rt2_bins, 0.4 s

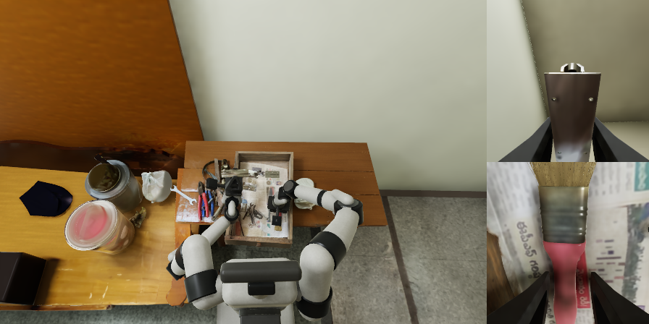R 384 -129 22, -4 -10 -99, 19 98 -11, 34. L 391 68 396, 1 -13 99, -100 0 1, 32. Camera -106 23 1278, 53 1 -85, -2 -100 -3

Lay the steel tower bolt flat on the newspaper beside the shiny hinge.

0 129 128 131 128 128 128 154 128 128 128 128 128 128 255
